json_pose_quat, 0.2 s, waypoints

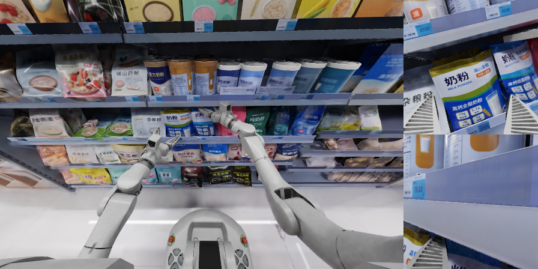R 748 14 261, 79 61 5, 60 -80 3, 93. L 556 227 185, 98 -15 -13, -18 -95 -25, 119. Base. Camera 54 23 618, 75 2 -67, 1 -100 -1
{"right": {"position": [0.748, 0.014, 0.261], "rotation": [0.223, -0.650, -0.229, -0.689], "gripper": 0.093}, "left": {"position": [0.556, 0.227, 0.185], "rotation": [0.034, -0.737, 0.155, -0.657], "gripper": 0.119}, "base": [0.000, 0.000, 0.000]}

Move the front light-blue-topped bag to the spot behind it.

{"right": {"position": [0.741, 0.013, 0.255], "rotation": [0.203, -0.655, -0.231, -0.690], "gripper": 0.092}, "base": [0.000, 0.000, -0.001]}
